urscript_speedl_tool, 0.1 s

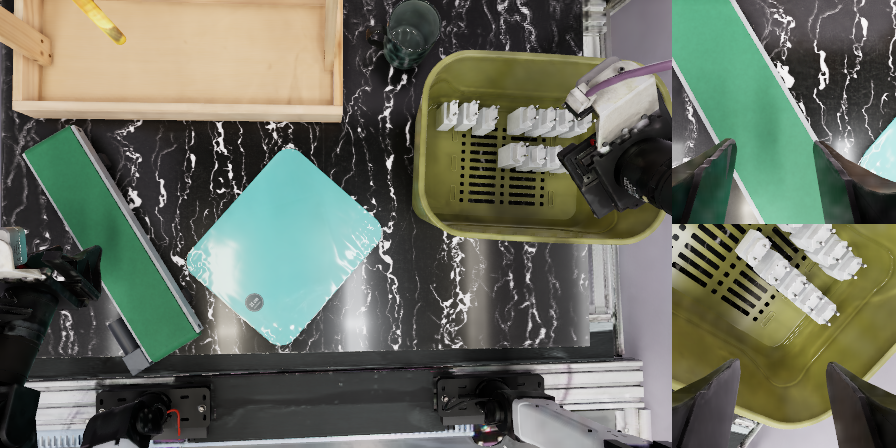R 349 476 85, -1 88 47, 73 -31 60, 56. L -354 572 -31, -2 59 81, 100 0 2, 51. Camera 741, 4 100 1, 100 -4 0

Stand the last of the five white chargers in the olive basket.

speedl(in_tool([-0.022, -0.022, -0.035, -0.15, 0.27, 0.64]), a=5) # right
rq_move(91) # right
speedl(in_tool([0.000, 0.000, 0.000, 0.00, 0.00, 0.00]), a=5) # left
rq_move(106) # left
